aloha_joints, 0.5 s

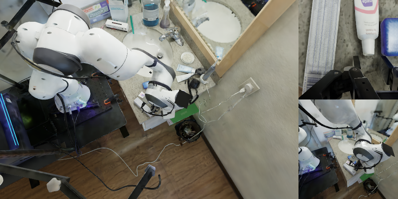R joints -34 24 -6 -120 13 124 16, 398 -285 18, -16 34 -93, 91 42 0, 32. Camera 240 -510 957, 14 26 -95, 88 -47 0
[-0.595, 0.426, -0.099, -2.094, 0.230, 2.173, 0.272, 0.37]

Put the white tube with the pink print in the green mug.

[-0.584, 0.349, -0.087, -2.214, 0.230, 2.251, 0.286, 0.32]
